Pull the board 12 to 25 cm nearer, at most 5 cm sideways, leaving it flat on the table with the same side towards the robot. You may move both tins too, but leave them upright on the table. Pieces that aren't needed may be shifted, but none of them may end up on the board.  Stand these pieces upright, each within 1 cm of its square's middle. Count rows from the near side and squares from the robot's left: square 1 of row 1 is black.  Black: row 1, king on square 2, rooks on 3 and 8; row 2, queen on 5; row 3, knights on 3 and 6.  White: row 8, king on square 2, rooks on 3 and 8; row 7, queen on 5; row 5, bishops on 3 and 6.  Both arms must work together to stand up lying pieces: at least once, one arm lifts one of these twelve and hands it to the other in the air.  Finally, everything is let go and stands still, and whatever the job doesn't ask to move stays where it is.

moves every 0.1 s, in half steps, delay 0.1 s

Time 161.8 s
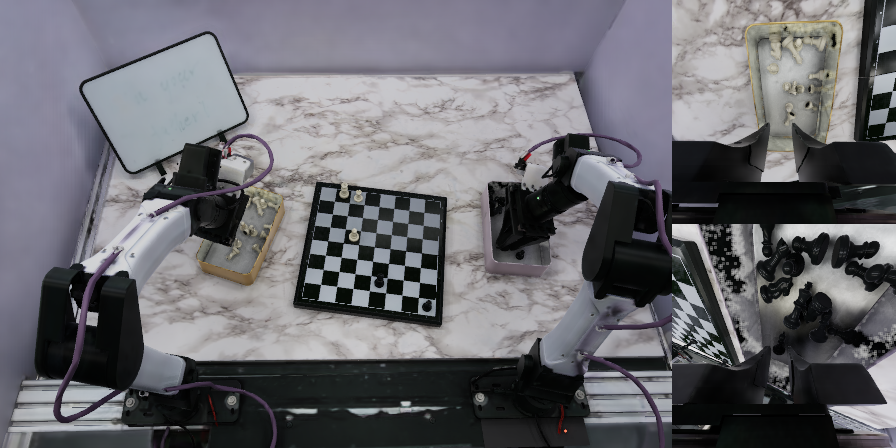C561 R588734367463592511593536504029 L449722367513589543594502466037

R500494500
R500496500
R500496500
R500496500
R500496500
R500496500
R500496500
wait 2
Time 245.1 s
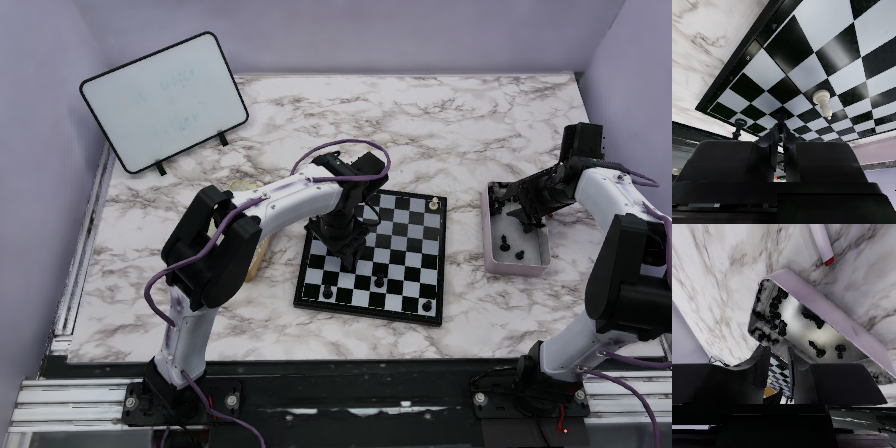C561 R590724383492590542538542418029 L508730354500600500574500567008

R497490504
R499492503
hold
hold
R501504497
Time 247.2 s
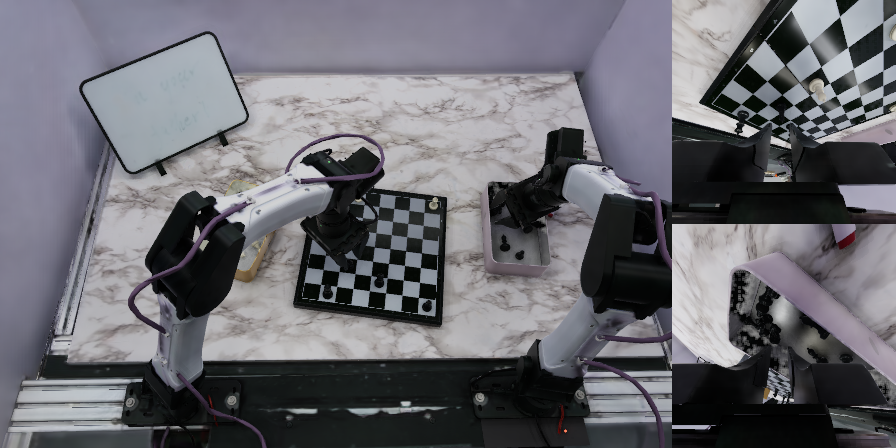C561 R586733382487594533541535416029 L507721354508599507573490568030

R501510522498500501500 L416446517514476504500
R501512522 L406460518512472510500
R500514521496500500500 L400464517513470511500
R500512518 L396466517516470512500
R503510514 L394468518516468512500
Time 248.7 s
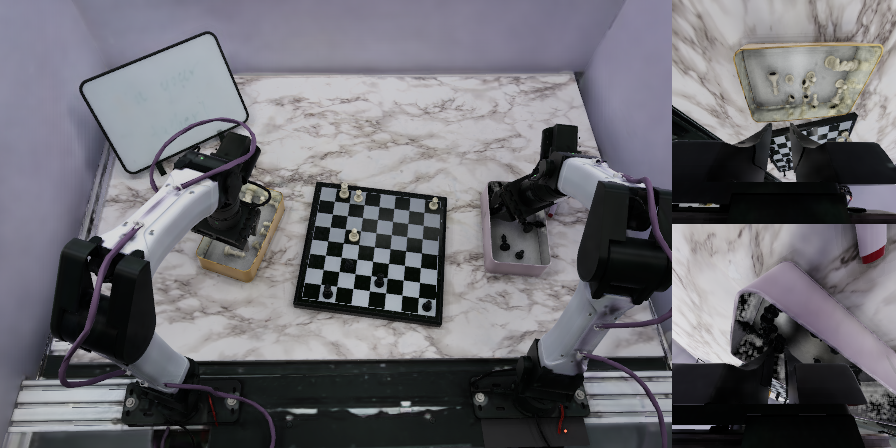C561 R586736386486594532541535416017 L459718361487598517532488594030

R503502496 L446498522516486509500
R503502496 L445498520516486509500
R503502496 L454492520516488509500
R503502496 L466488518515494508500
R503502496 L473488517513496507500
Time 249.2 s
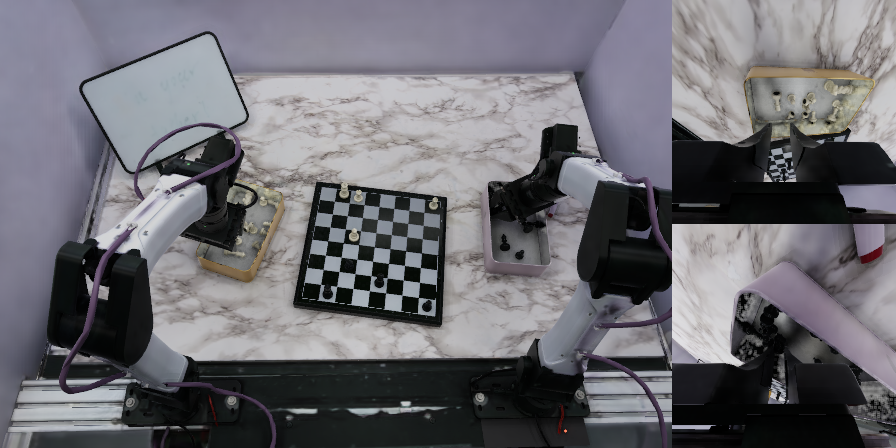C561 R586736386486594531541534415017 L451721362484597518525486596030

R501502497 L476492515513496507500
R501502497 L477496512511496508500
R501502497 L478500509511496508500
R501502497 L477498512510496506500
R501502497 L478496514510496506500
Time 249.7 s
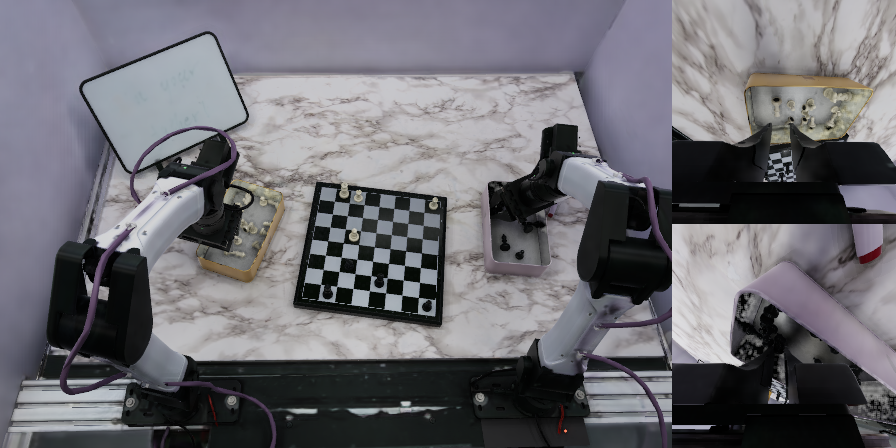C561 R586736386486594531541534415017 L450723363483597519523485596030

R501502497 L480492513510498506500
L486490512510498506500
L487490509508500507500
L487488509508500507500
L489486508508500507500
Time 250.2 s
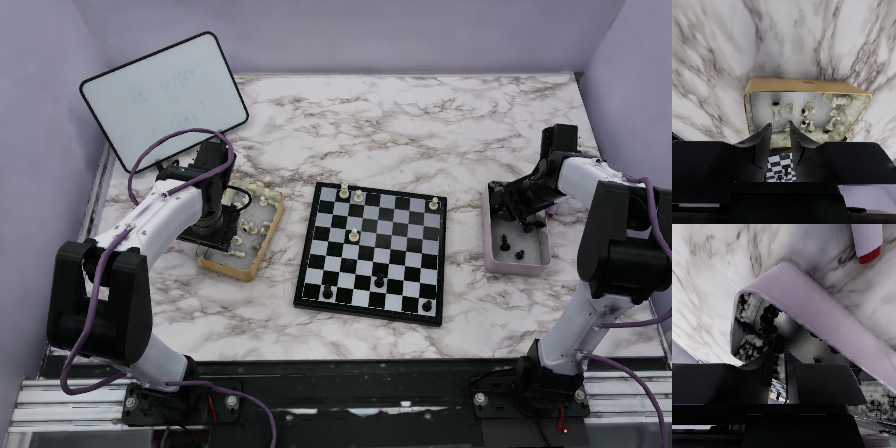C561 R586736386486594531541534415017 L449724363483597520522484596030

L488488507506500508500
L488488507506500506500
L491488505505500504500
L495490503
L497492504
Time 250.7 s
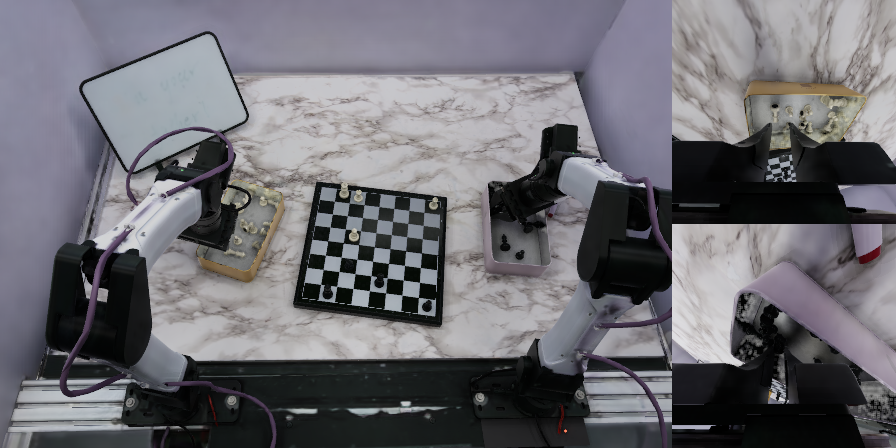C561 R586736386486594531541534415017 L448723364480595522522482596030

hold
hold
hold
R499482498506498499490 L498504501497498499507
R500462500512500498490 L496510502496498500507
R500444500519500497490 L495514503496498500505
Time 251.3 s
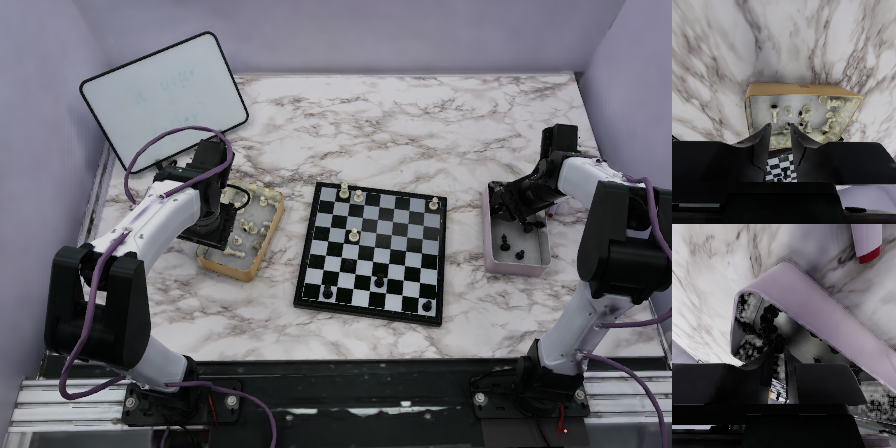C561 R586736386487594531541534415017 L447722364480595523522482596035

R500424500523498497490 L496518505494498501500
R497420504527506499490 L495530503489498501500
R499426507526514502490 L496538502485498501500
R502448499519528506490 L498544501483498502500
R505464497515542508490 L500546500483500502500
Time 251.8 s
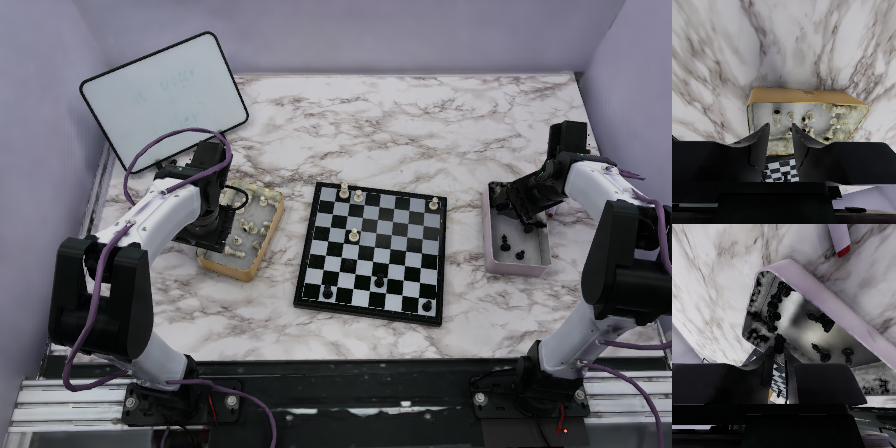C561 R587727384492592537539537416017 L445726364478596518521487597037

R507470496515550510490 L503540501485500501500
R509470500515554510490 L504534503488500502500
R514466509519556510490 L504532503488500502500
R514466513519556510490 L502530504488500502500
R510480515515546508490 L503522505491500500500
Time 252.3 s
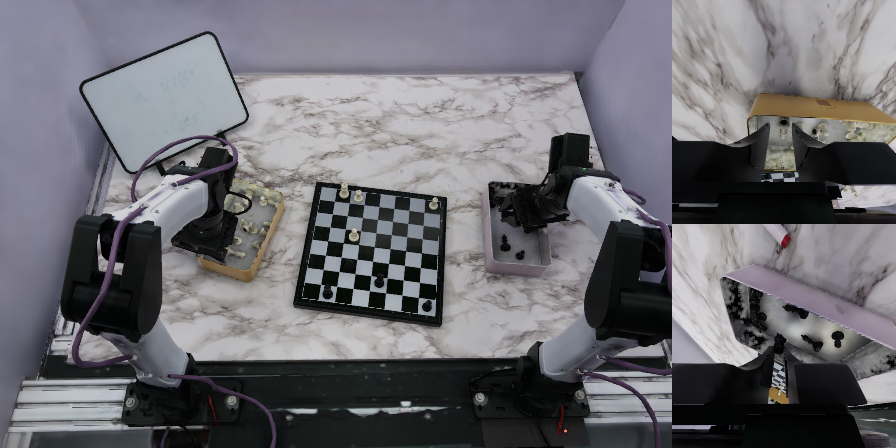C561 R589727378501593536512536408017 L445733362477597508521497598037

R508494519513536507490 L504512507
R502508521508522507490 L505504509
R497516520506512506490 L503502510
R493522522506506506490 L505502509
R493512522507504505490 L504502507
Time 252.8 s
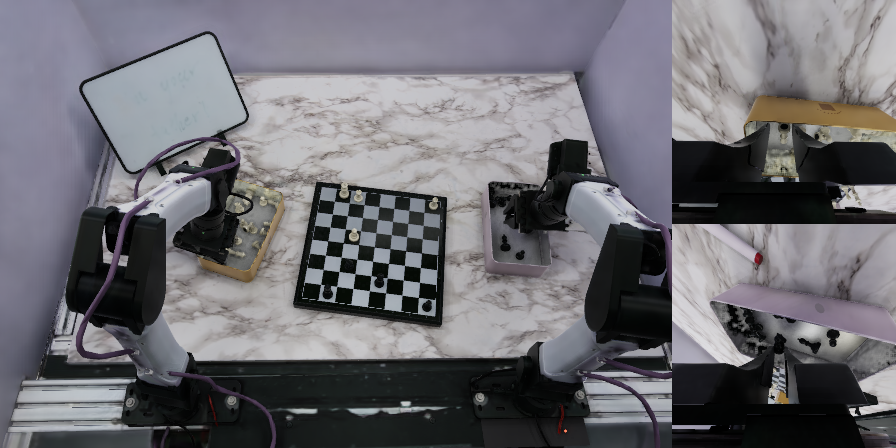C561 R591731378506594532494533406017 L445735363476597506521499598037

R493506522509502504490 L504502503500500500463
R493504522509500504490 L503502501500500500463
R491506521509500504490 L502500499500500500477
R491506521509500504490 L502500499500500500483
R491504521509500504490 L502500499500500500483
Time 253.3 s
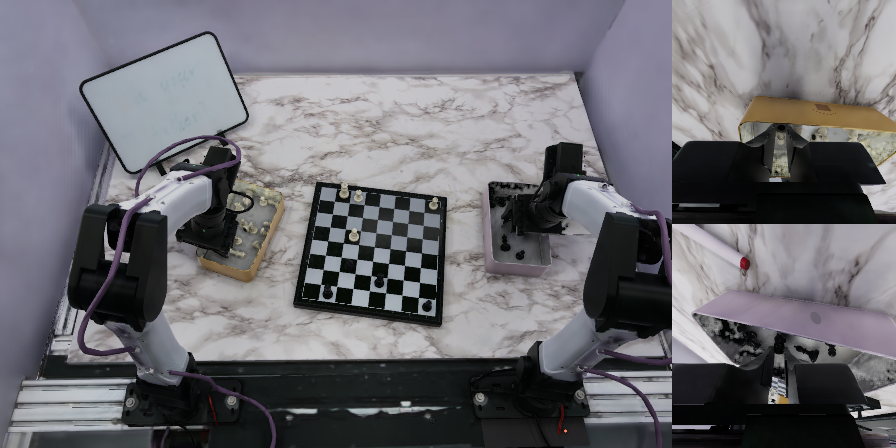C561 R592734378506595530493530405017 L445735363476597506521499598018

R491506521507500505490 L502500499500500500483
R491504521507498505490
R491498521509498504490
R492496523511498503490
R492494523511498503514
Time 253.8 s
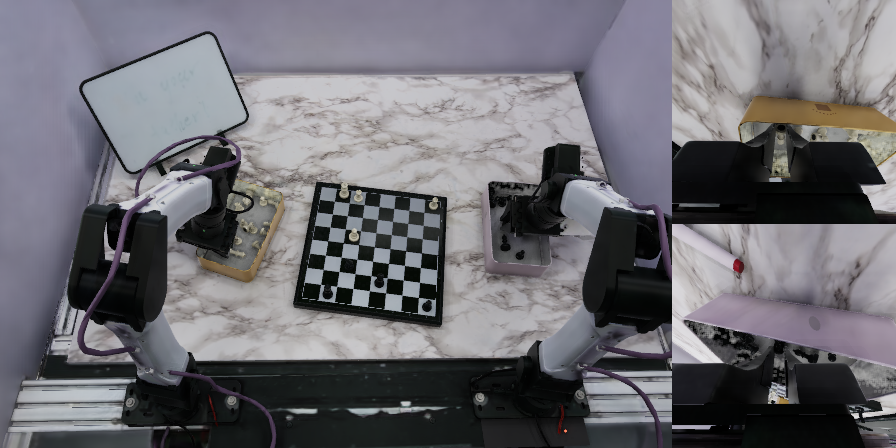C561 R592736377505596528493529404017 L445735363476597506521499598018

R492494523511498503510
R492494523511498503509
R492492518509498504500
R492494518509498504500
R491494514508498502500
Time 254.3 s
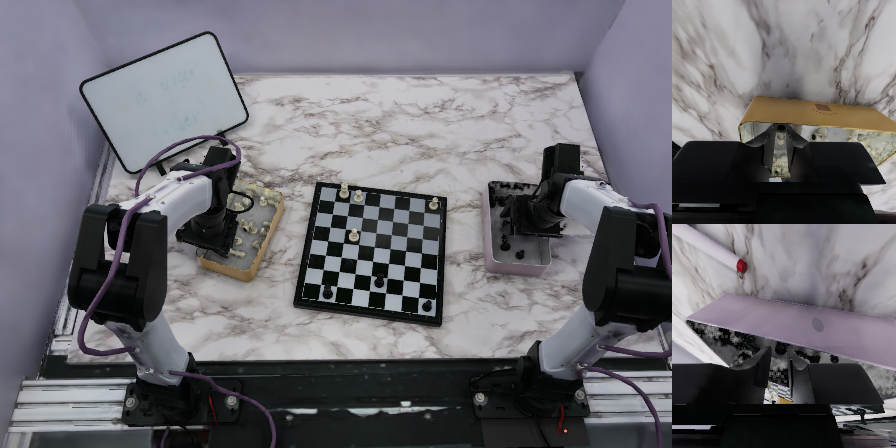C561 R592736379505595530493531405027 L445735363476597506521499598018

R492494511506498503500
R493494504
R496496500
R498498496
R500498496
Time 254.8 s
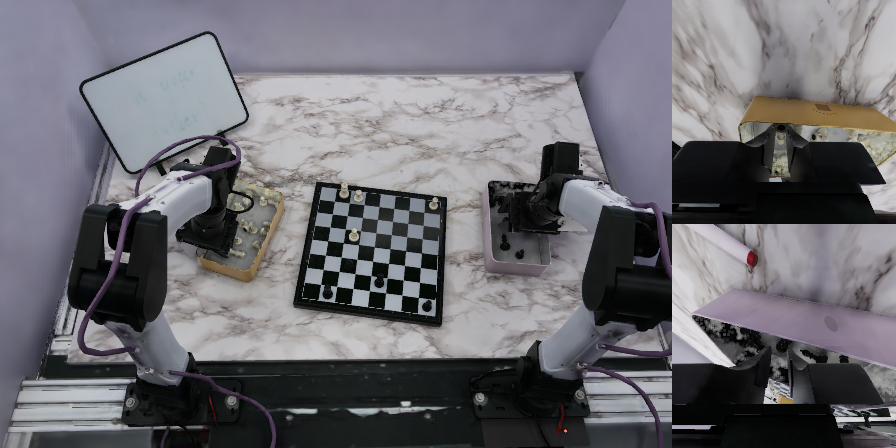C561 R591735381504594533494533406027 L445735363476597506521499598018

R500498496
R502498495
R503498496
hold
R502496499
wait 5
R500490496502502499500 L500482500506500499490
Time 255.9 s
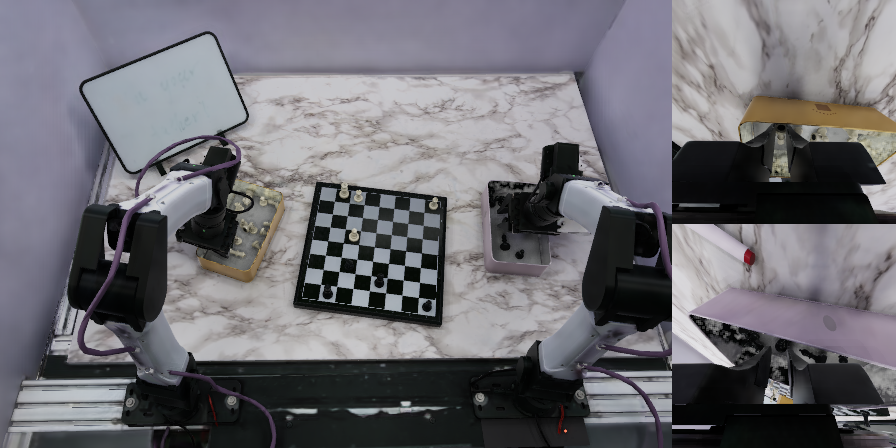C561 R590735380503594533494533406027 L445735363476597506521499598018

R501484493504502498500 L501464502514500497490
R500452491510502497500 L504434503524500494490
R501426488514500497500 L506410503535502493490
R483404489520496499500 L513404500536502490490
R461398487519490501500 L522412495530504489490
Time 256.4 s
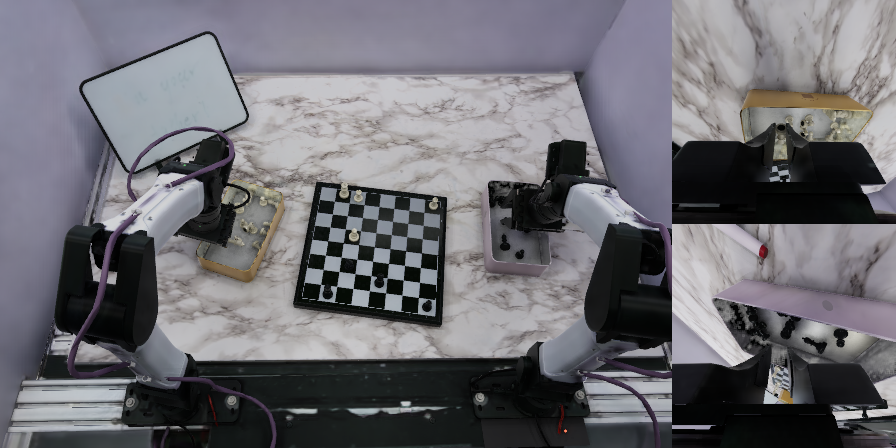C561 R590727380504592540493540408027 L446725366479596520520485597018

R435426485514484504500 L545446494509506484490
R416452486509478509500 L567476498493508479490
R408466490507478510500 L582488506484508474490
R432480495505484509500 L573494509486506478490
R432478495506484508500 L574494506483506477490
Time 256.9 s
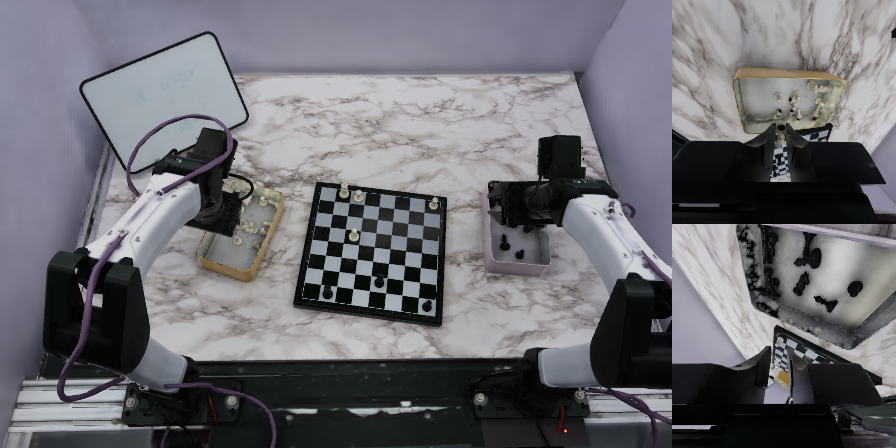C561 R576713376496587549503549413027 L455716367488596524522479595018

R429478495507484510500 L576494503480506475490
R414472491510480510500 L588490508479508473490
R428478493507482510500 L574492504482506475490
R429478495507484510500 L576492498481506476490
R427480496507484510500 L577490500480506475490
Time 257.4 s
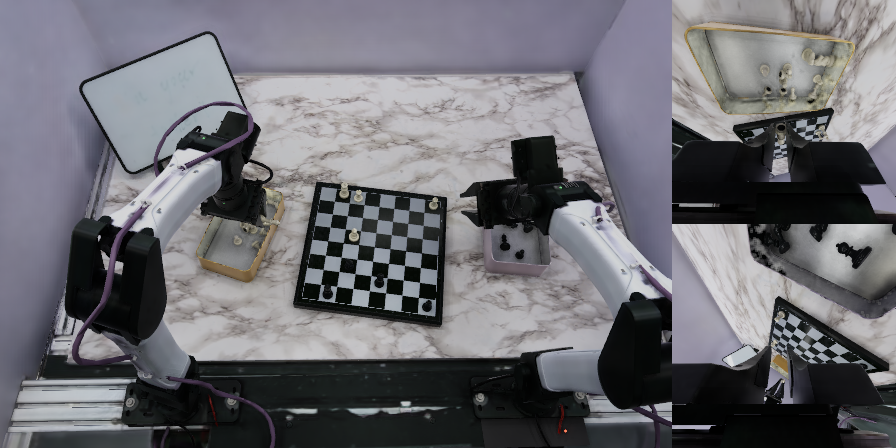C561 R564709374487584552510553416027 L465715370499599516522484596018

R411474495510480510500 L589488505478508471490
R428472500512484510500 L575492501482508475490
R428466504515484510500 L577492495480506475490
R423462509517484511500 L579490494477506474490
R409456508518480513500 L590486502476508472490
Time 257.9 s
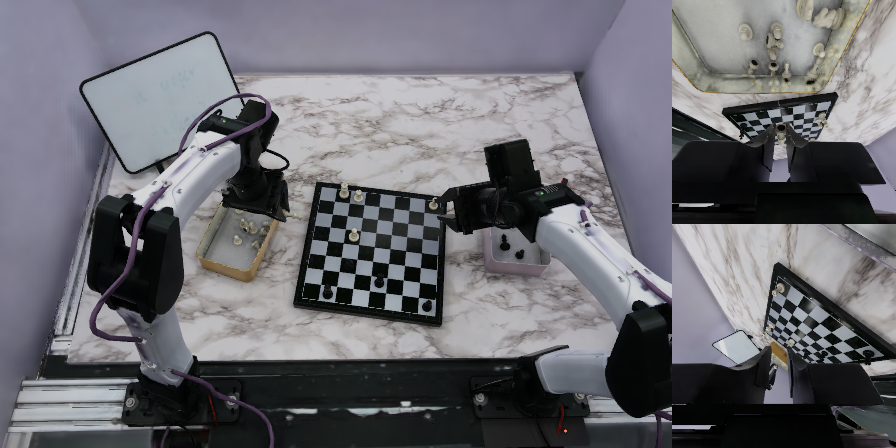C561 R551707370477583551517555418027 L477714373510599507524491597018

R425458513518484513500 L576490498480508475490
R425452517519484515500 L576490494478508475490
R417446519521484514500 L578486490477506474490
R399440515522478516500 L589482498475508470490
R413446519521482514500 L576488494477506474490
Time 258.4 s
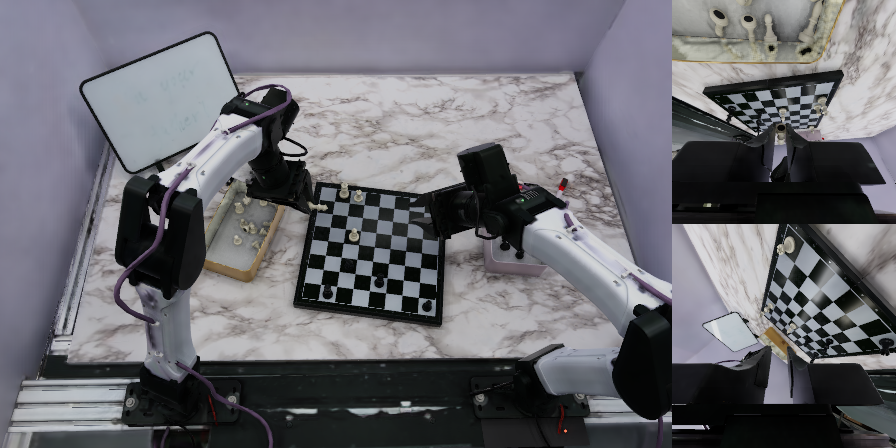C561 R537703367467579551525560424027 L489713376522598497527497596018

R425460529518488513500 L578488490474508473490
R433474531516490512500 L576486489474506473490
R431476532515490510500 L580482494476508472490
R434474533515490510500 L576484489477506474490
R445478538515494510500 L554486483481504481490
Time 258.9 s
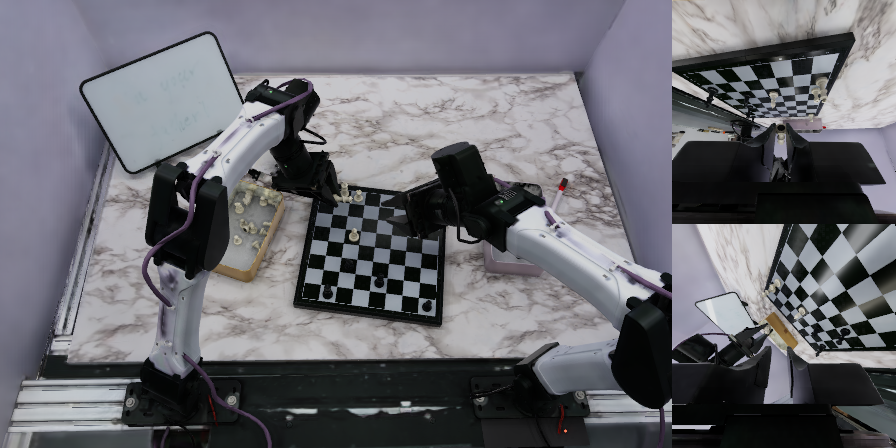C561 R526701366459575551529564429027 L502713379533593487530503595018

R456486541514498509500 L534486479484502486490
R463492542513498507500 L521486480487502489490
R466494538511500508500 L517486484490502490490
R468494537511500508500 L516490487491502491490
R470492537511500508500 L516490487493502490490
